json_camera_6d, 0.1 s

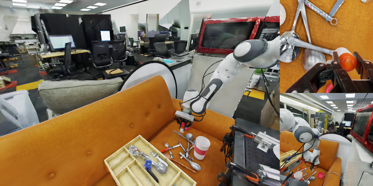R 366 303 962, -8 94 33, -79 -26 55, 30. Camera 903, -3 -87 -49
{"arm": {"position": [0.366, 0.303, 0.962], "rotation": [-0.606, 0.219, -0.765, -0.791, -0.264, 0.552], "gripper": 0.030}}

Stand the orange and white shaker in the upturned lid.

{"arm": {"position": [0.381, 0.294, 0.996], "rotation": [-0.573, 0.220, -0.789, -0.814, -0.262, 0.519], "gripper": 0.000}}
